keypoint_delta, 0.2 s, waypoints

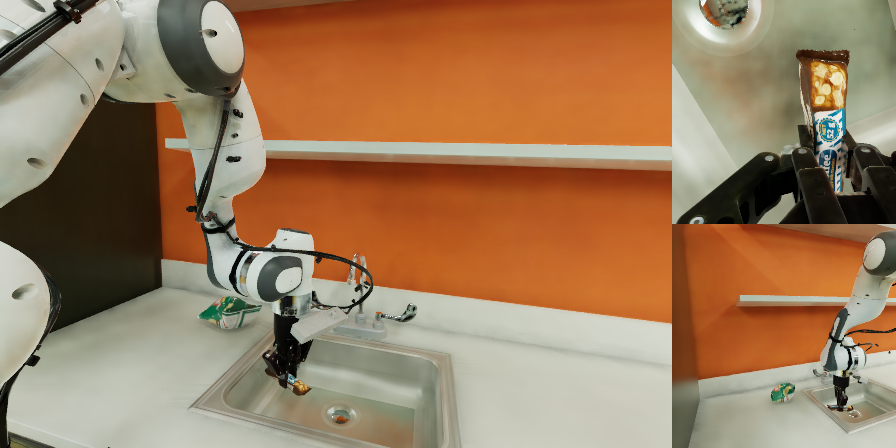R -92 469 682, -2 100 0, -63 -1 -78, 23. Camera 550, 1 16 99, 100 -4 0

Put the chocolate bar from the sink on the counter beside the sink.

R467435466492500481520501516
